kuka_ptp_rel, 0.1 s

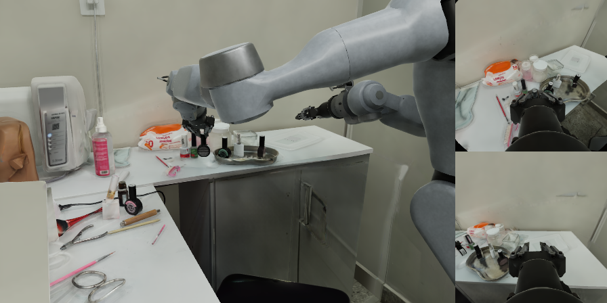R joints -47 71 -19 117 48 -25 78, 526 -115 130, 89 -26 -37, -28 -96 0, 34. L joints 0 -38 41 -76 -55 28 27, 671 180 89, 51 -57 -64, -74 -67 0, 17. Camera -255 902 438, 71 -63 -32, -66 -75 0

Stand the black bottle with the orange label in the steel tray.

R: GRIP(35.2)
L: PTP_REL {A1 -0.07, A2 -0.11, A3 0.03, A4 0.24, A5 0.07, A6 -0.01, A7 0.10}
L: GRIP(2.4)
